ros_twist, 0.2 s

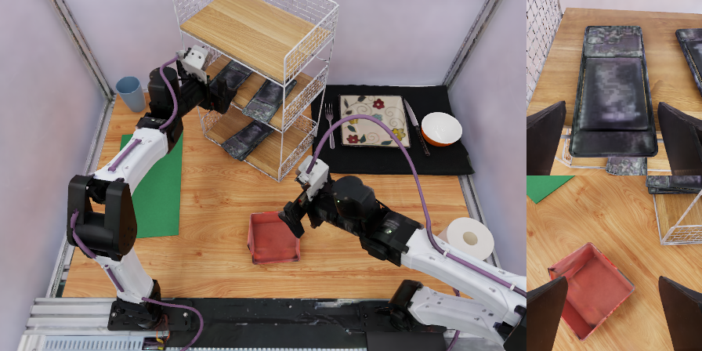R 217 -45 209, 58 71 -40, 77 -63 -1, 87. L 521 140 273, 82 -55 -14, -56 -83 1, 87. Camera -162 5 971, 51 2 -86, 1 -100 -2

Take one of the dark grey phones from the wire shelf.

right_twist: {linear: {x: 0.000, y: 0.000, z: 0.000}, angular: {x: 0.00, y: 0.00, z: 0.00}}
right_gripper: {position: 0.087}
left_twist: {linear: {x: -0.001, y: 0.000, z: -0.003}, angular: {x: 0.00, y: 0.00, z: 0.00}}
left_gripper: {position: 0.087}
